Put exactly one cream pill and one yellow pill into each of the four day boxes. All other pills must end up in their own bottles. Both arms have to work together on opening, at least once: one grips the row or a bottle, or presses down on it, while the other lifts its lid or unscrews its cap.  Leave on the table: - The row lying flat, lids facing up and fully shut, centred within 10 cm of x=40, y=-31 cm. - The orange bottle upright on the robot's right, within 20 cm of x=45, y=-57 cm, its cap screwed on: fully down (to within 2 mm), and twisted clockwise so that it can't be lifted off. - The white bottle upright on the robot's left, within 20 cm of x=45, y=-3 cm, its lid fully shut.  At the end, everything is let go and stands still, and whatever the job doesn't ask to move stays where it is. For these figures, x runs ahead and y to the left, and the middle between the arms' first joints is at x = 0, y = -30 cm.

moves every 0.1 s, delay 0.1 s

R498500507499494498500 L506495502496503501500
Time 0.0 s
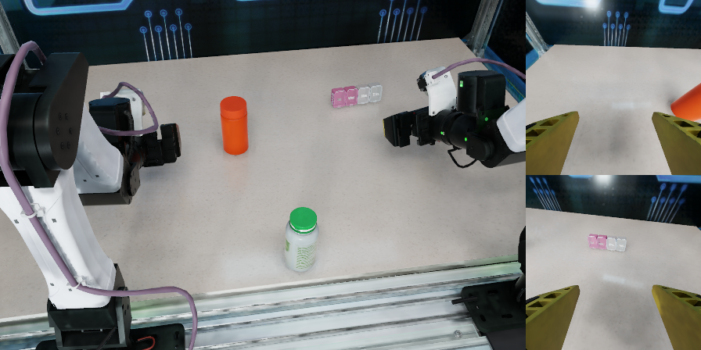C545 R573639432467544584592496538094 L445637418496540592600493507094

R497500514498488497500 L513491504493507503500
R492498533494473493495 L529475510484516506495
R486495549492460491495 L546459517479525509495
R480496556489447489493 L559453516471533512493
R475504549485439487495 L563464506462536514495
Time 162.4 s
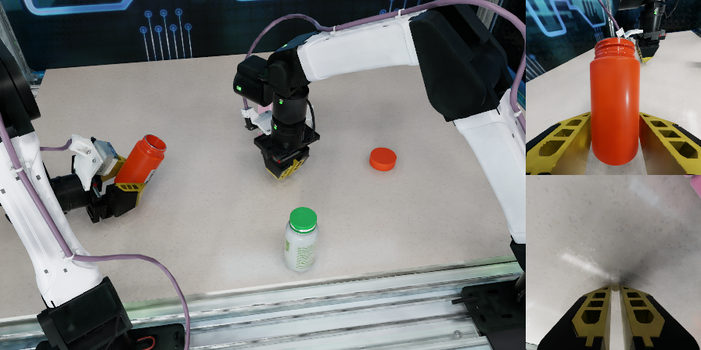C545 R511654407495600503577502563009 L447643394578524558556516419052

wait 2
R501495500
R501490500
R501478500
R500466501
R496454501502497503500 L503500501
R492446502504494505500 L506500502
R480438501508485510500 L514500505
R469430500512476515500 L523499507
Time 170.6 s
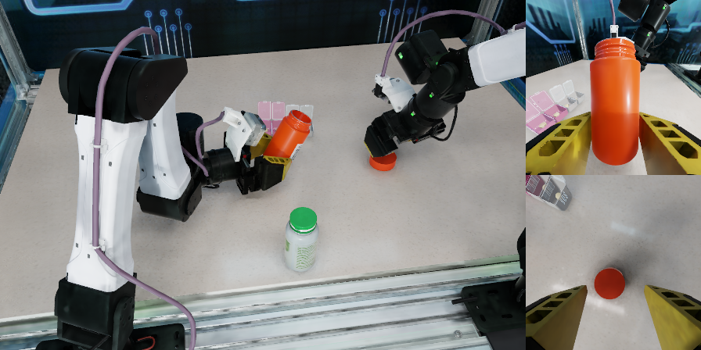C545 R561645418478590537587501550073 L512638404592508539539500408052

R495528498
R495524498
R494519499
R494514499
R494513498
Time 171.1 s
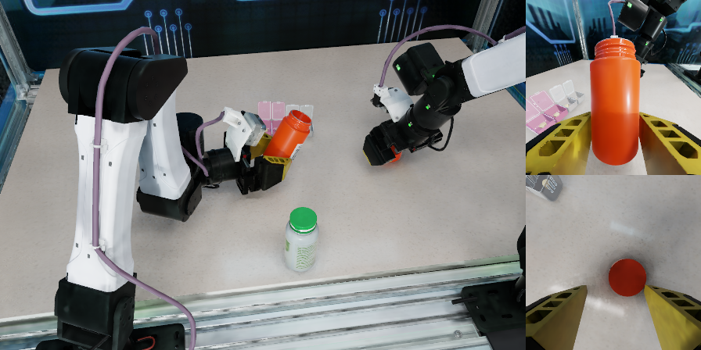C545 R562650418478590538587500549073 L512638404592508539539500408052

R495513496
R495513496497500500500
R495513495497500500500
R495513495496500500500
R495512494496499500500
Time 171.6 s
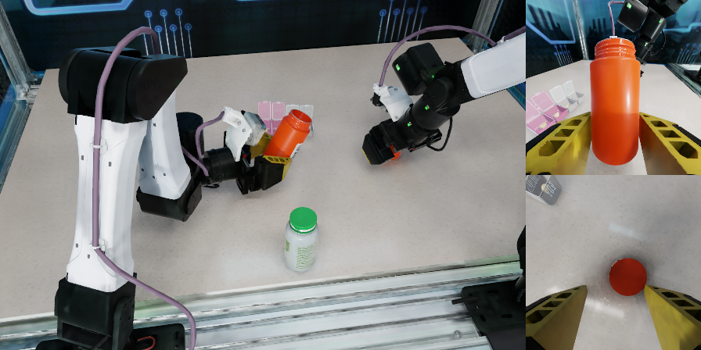C545 R562651419479589540588499548074 L512637404592508539539500408052

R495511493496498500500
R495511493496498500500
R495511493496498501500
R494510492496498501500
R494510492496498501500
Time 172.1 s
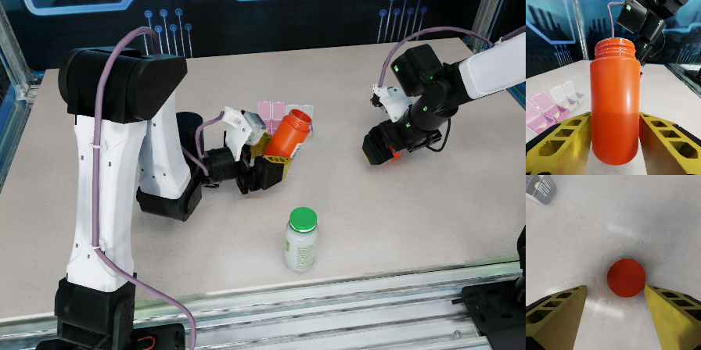C545 R562651420480589541588498547074 L512637404592508539539500408052

R494510492496498501500
R495505493495498501500
R497499494495498501500
R498492496495498501500
R500484498495498501500
R501484502496498502500
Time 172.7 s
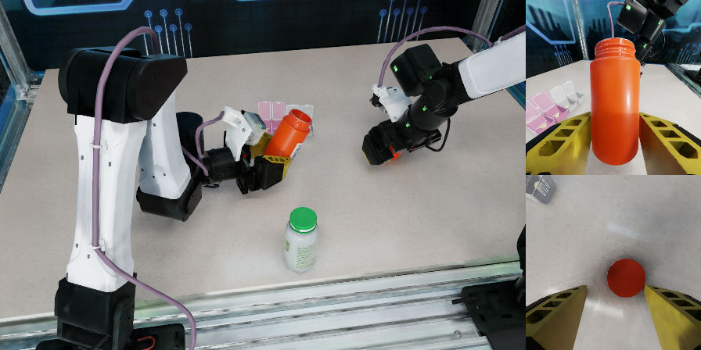C545 R562651419481590540588498548074 L512637404592508539539500408052

R502486507498498501500
R505488513499498501505
R507490518499499501505
R506492516
R504494510
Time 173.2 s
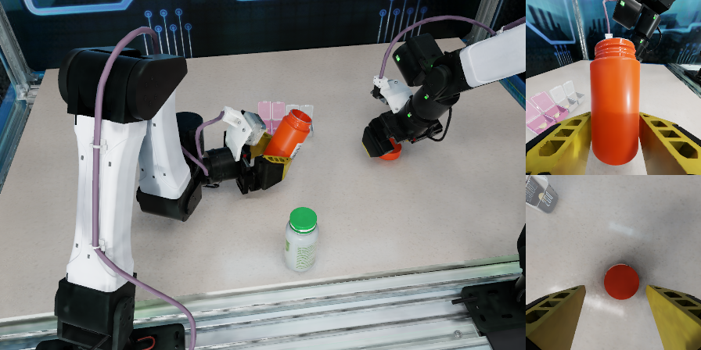C545 R563649423480590538588500548078 L512637404592508539539500408052

R501498504
R501502503
R501507503
R501510504
R501510504
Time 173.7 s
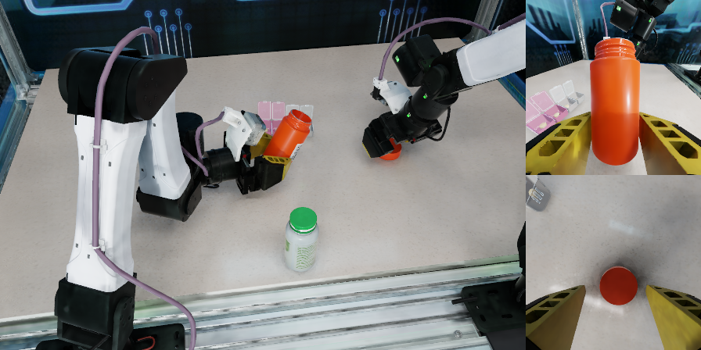C545 R563651423480591536588500548078 L512637404592508539539500408052

R501509503
R501504504
R501499505
R501498504
R502498503
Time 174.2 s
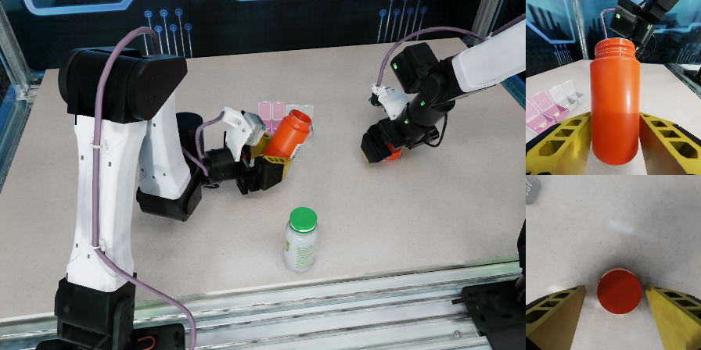C545 R563654424480591537588500548078 L512638404592509539539500408052

R502498503
R502498502
R502499502
hold
hold
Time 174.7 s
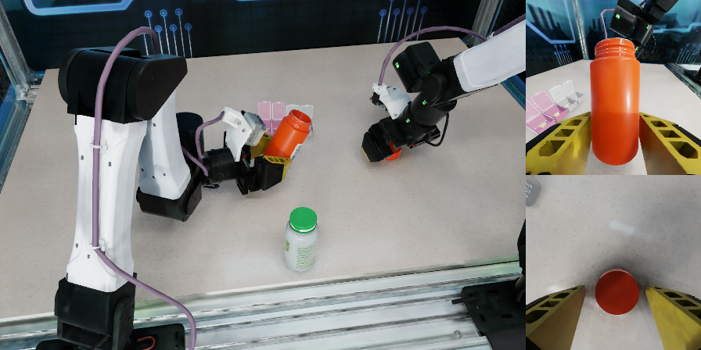C545 R563654424479591537587501549078 L512638404592509539539500408052

hold
hold
hold
R500499501500500500460
R500499501500500500460
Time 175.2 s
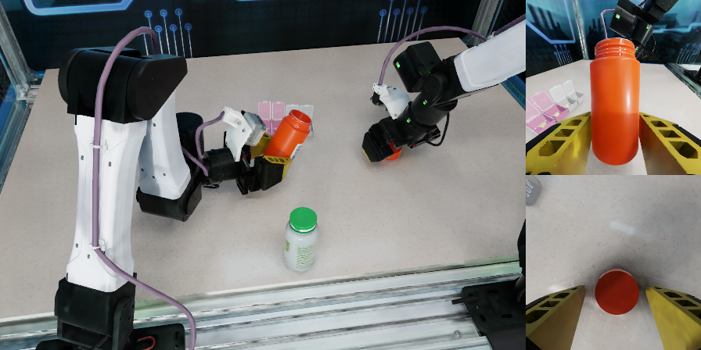C545 R563654424478591536587501549069 L512638404592509539539500408052

R500499501500500500473
R499499500500500500483
R499499500500500500483
R499499501500500500483
R499492500
R499485500
R496469499500497501490
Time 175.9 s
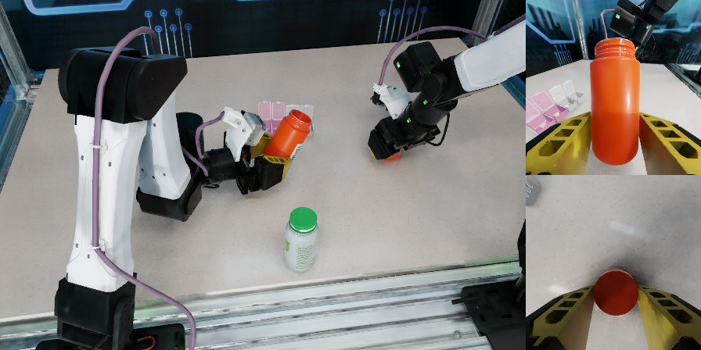C545 R563654424479591536587501549051 L512638404592509539539500408052

R493453497501495503490
R476440489502483510490
R461434480503471517490
R445437468502458523490
R435441460500450526490
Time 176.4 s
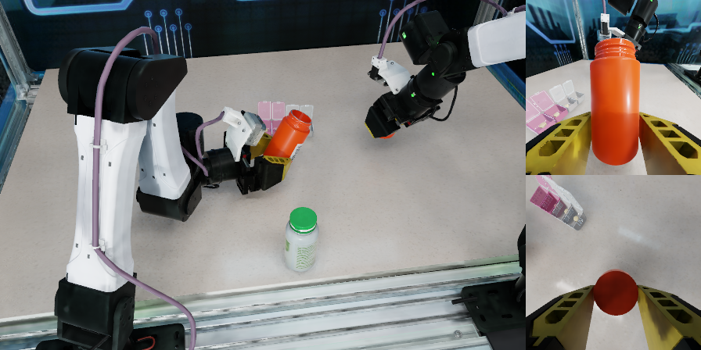C545 R558640425468588535581506559051 L512638404592509539539500408052

R429442456500446528490
R425441453501444530490
R433457457500453525490
R444476460497462519490
R462492468496476511490
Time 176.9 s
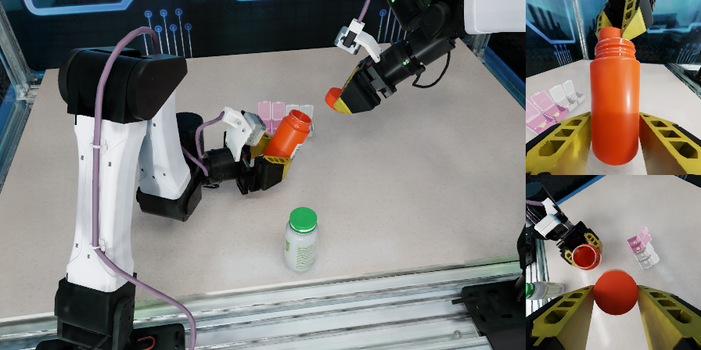C545 R532619416427568505525520595051 L512638404592509539539500408052

R475497477496486507490
R486496485497492504490
R491495490498495503490
R492496491498496503490
R493495492498496502490
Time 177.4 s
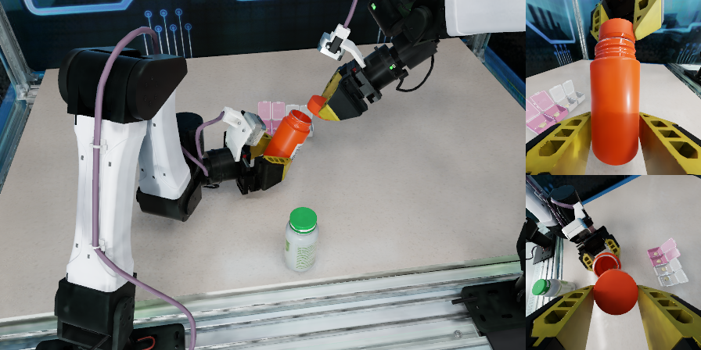C545 R525619411423564493511524597051 L512638404592509539539500408052

R493495492498496502490
R493495492498497502490
R494497492498497502490
R497499493
R499499496
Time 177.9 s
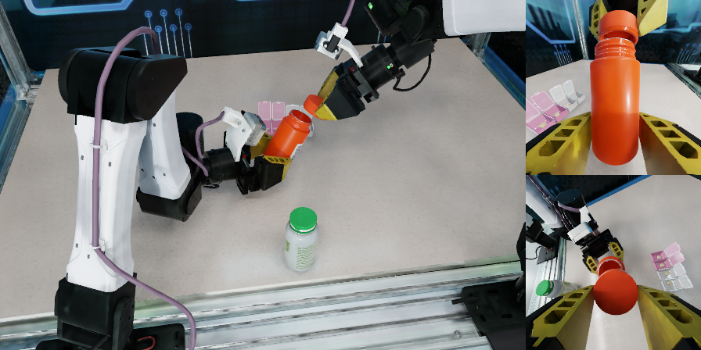C545 R523618410422562491508524597051 L512638404592509539539500408052

R501500498
hold
hold
hold
hold
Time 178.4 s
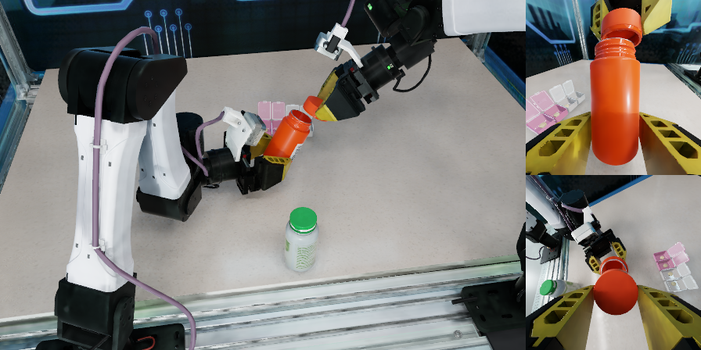C545 R523618409422562489507526596051 L512638404592509539539500408052

R497499500
R494498500
R489497500
R485496500
R487498502
R491501504
R493505507501503499490
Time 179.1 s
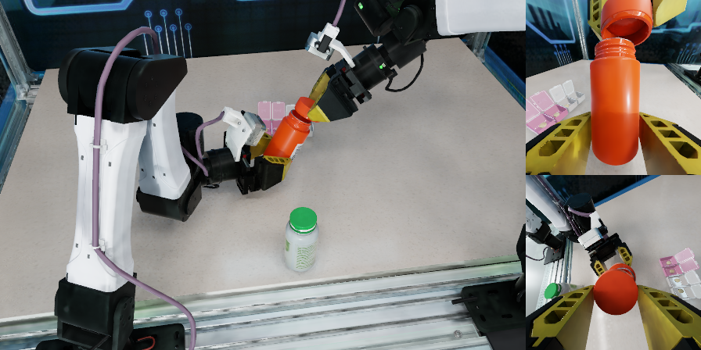C545 R519617407422561487504527596051 L512638404592509539539500408052

R493507508502503499490
R493508508503503499490
R494508508503503499490
R497508507503504499490
R499508507502504499490
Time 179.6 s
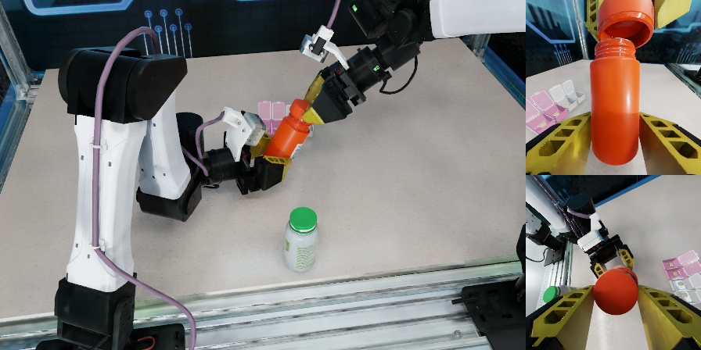C545 R517617406422561486504527596051 L512638404592509539539499408052

R500509506502503498490
R501509505502503498490
R501509505501503498490
R501509505501503498490
R501508504501503498490
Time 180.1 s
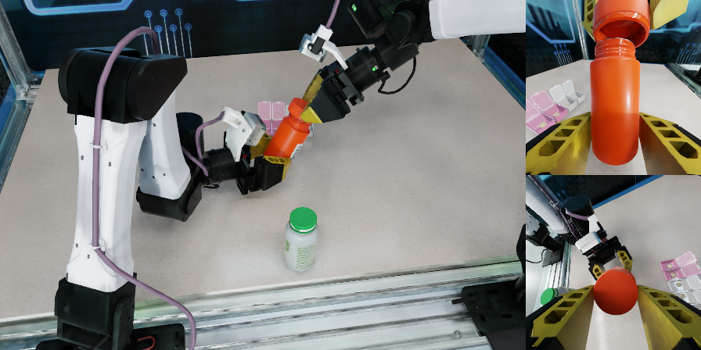C545 R517618407422561488505526596051 L512638404592509539539499408052

R501507502
R501505501
R500502499
hold
hold
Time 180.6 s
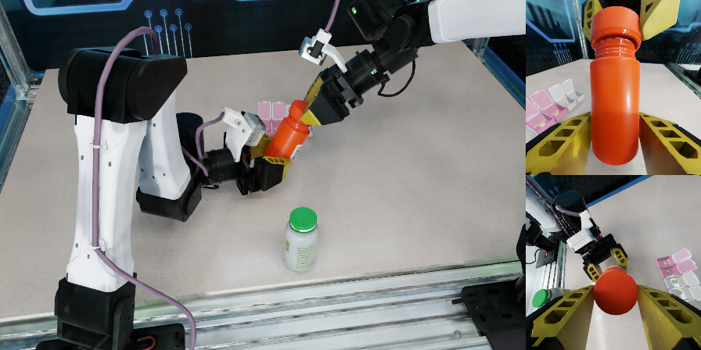C545 R517620409422562491508525597051 L512638404592509539539499408052

hold
hold
R499502498500499500508 L500499501501500499508
R498504498
R496507497
R495510496
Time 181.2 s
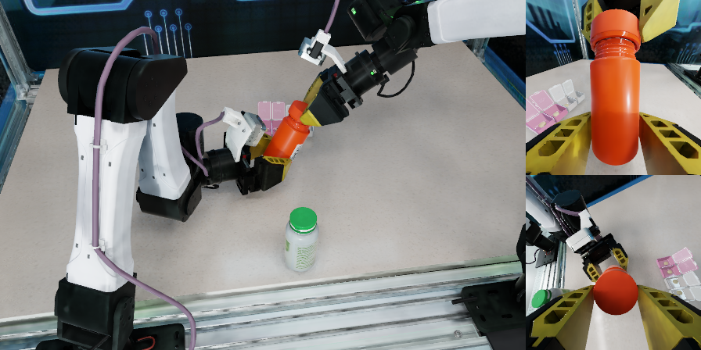C545 R517620408422562491508525597052 L512638404592509539539499408052

R495511497
R495511498499500500500
R496509499
R496510498
R496509497
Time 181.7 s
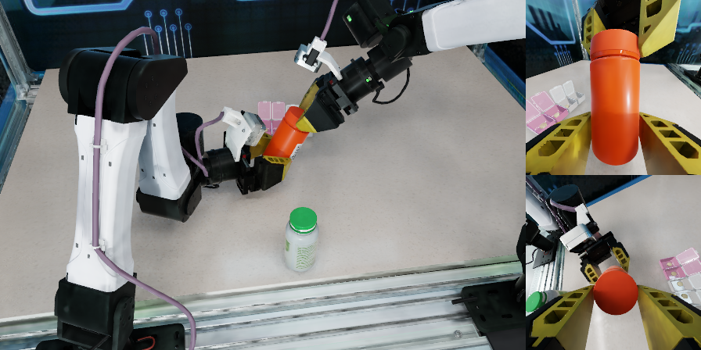C545 R515623408422562491508525597052 L512638404592508539539500408052

R497508497
R497507497 L500498501
R497506497 L500498501
R497506496 L501497501
R497506496 L501497500
R498506496 L501497500
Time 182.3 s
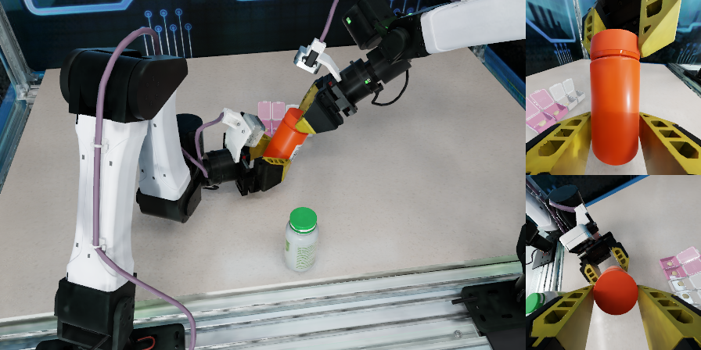C545 R515623408422562491508525596052 L511638404591509539540499408052

R498506496 L501497500
R498506496 L501497500
R498506496 L501497500
R497506496496504498490 L501497500501501500490
R497505496493510497490 L501497500
R497505496490516496490 L501497500
R498504495489520494490 L502496499
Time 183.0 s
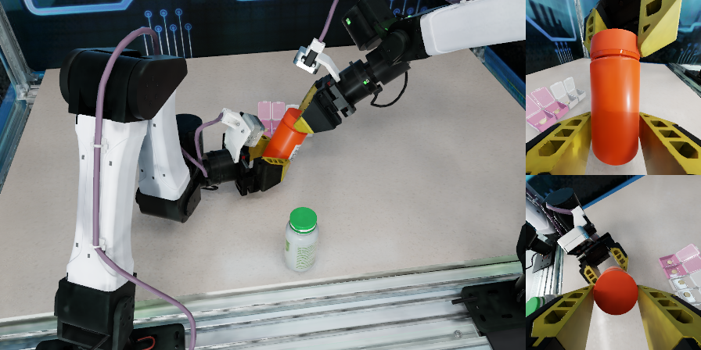C545 R515624409422562493514528595052 L511639404591510540540498409052

R498501494488523493490 L503494499503501499490
R498500494488524493490 L503493499504501499490
R498500494487524494490 L503493499504501499490
R497500494487524494490 L503493499504501499490
R497500494487524494490 L503493499504501499490
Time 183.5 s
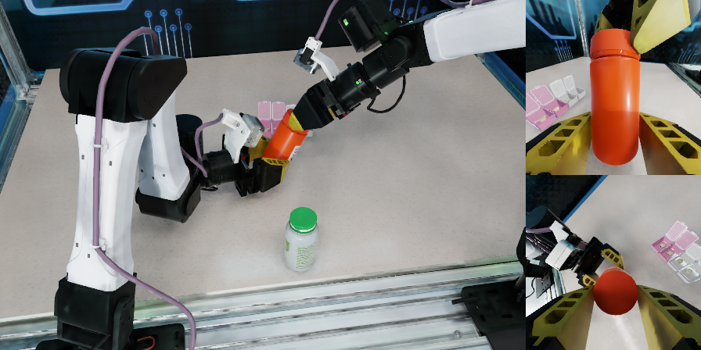C545 R515625409426567506542539582052 L511639404591510540541497409052

R497500494487525494490 L503493499504502499490
R498499494486525495490 L503493499504502499490
R498499494486525495490 L504493498504502499490
R498498494486525495490 L504492498504502499490
R498497494485525494490 L504491499504502499490
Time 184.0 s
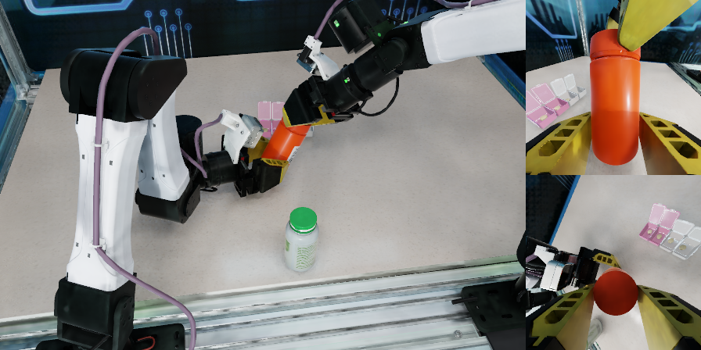C545 R515625408434573517566546559052 L510640404591510541541497409052

R498497494485526494490 L504491498504502499490
R498497495485526494490 L504491499504502499490
R497498496485526495490 L504493499503502499490
R497500496485525495490 L504494499502502500490
R497500496485525495490 L504494499
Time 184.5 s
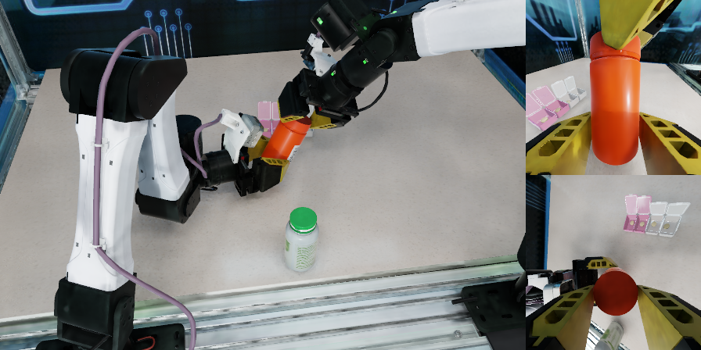C545 R515624407447581524584547528052 L511639404591509540541498409052

R497500497485525495490 L504494498
R497500497485526495490 L503494499
R498500497485526496490 L503495499
R498500497486526496490 L503495498502502500490
R498500497486526496490 L504494498503502500490
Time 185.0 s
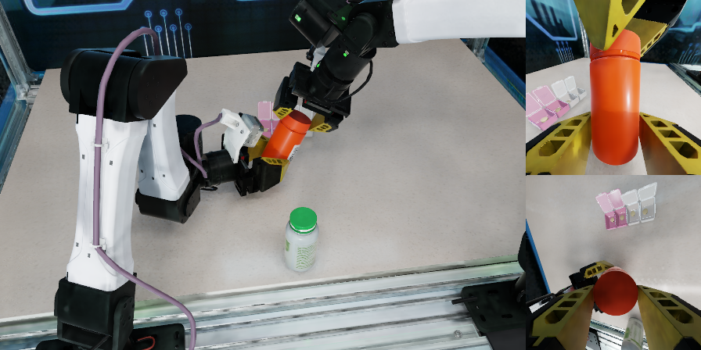C545 R515624407461589525591542495051 L511639404591509540540496408052

R500500500500500500490 L500500500500500500490
R500500500500500500490 L500500500500500500490
R500499501
R501498501 L500498501
R501498501 L500498502
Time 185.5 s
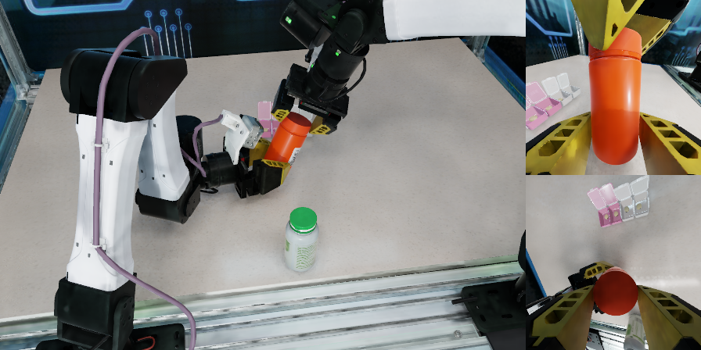C545 R515625406465591524592538491051 L511640402593510537537492408052

R500498501 L500498502501499500538
R500498501 L500498501501499500538
R501498501 L499500501500499500524
R502496503 L497506500497499501500
R502496503 L497507500496499501500
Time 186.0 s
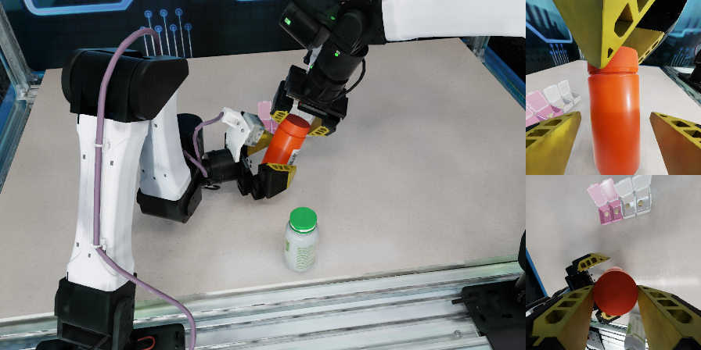C545 R514625405465591522592538491051 L512637403593507536537496407088

R502496503 L497508500496499501500
R502496503 L492506498496499501500
R502496503 L487504496496499501500
R502491503 L476500490496500502500
R502486502 L465496484496500502500
R505475504 L463484479496501502500
R508466506501500499490 L467477476496503502500
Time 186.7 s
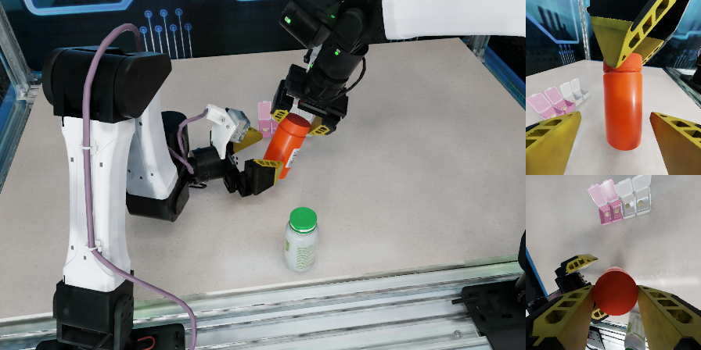C545 R514624405465591522592538491051 L504634403591507541541495409088

R525470517503499497490 L483472470490498507500
R543480528504497494490 L495474465483492511500
R562494537505496490490 L512487456469479519500
R569495541506494490490 L521507454457467525500
R570495541508492490490 L522529453445455532495
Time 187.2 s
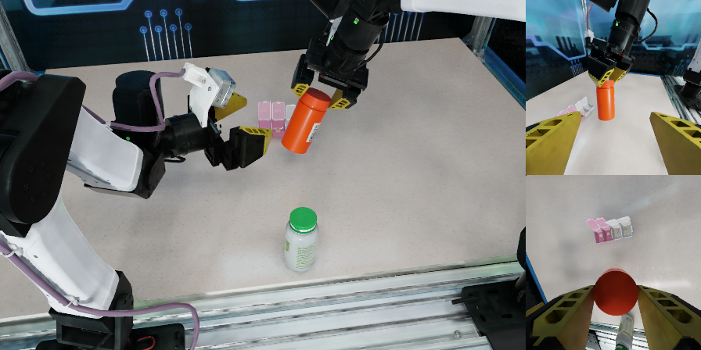C545 R526618416470592526594534490051 L502609392588510547548499412088

R570496539508490490490 L517532454439444539495
R569497538508489489490 L511523451440437545494
R567497538509488489490 L502515445442432550500
R566498539508488489490 L490521443450436551500
R564500542508488489490 L481530441457441550500
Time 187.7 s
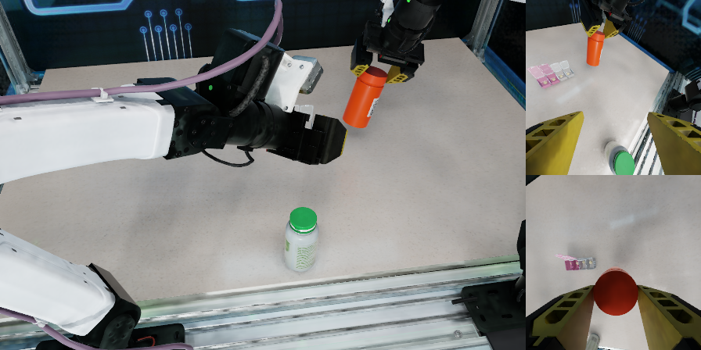C545 R555619435480592532597523497051 L523608380561559553577474441081

R563501547509489489490 L471540442469453543500
R561503550509489489490 L464544448481465534500
R561503552509489489490 L457541464491476526500
R561500554510489489490 L461531481497484518500
R561499555511489489490 L469523493499490514500
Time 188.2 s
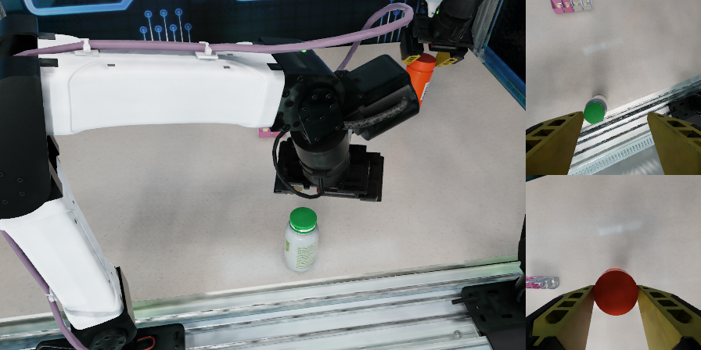C545 R582621452489592537599510505051 L524618362518588544598489481081

R561499554511489489490 L475518496500494512500
R549505545509490491490 L479514498500497511500
R537510536508492493490 L480513498500498511500
R518516523506493495490 L481513497500499511500
R507518516505494497490 L481513497499499511500
